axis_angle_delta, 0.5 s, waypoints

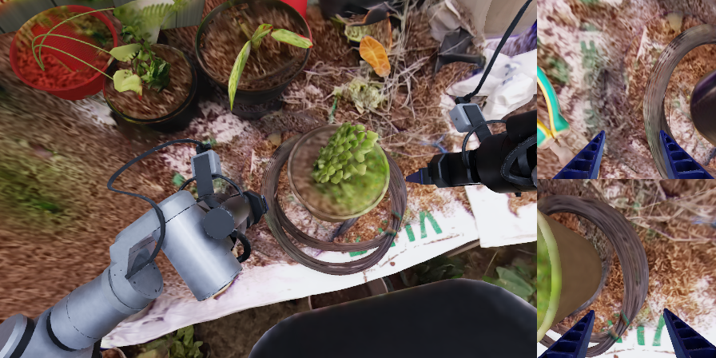R 345 -317 121, 37 25 -89, -3 -96 -28, 68. L 374 29 94, 44 -24 -87, 0 -96 27, 56. Camera 146 29 810, 35 -8 -93, -22 -98 0

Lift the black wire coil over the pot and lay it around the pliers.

right position: 0.7 -0.7 -5.3; rotation: -0.23 0.48 -0.85 0.7; gripper: 5.2
left position: -0.8 -3.4 -2.4; rotation: -0.24 0.96 0.15 2.9; gripper: 5.1
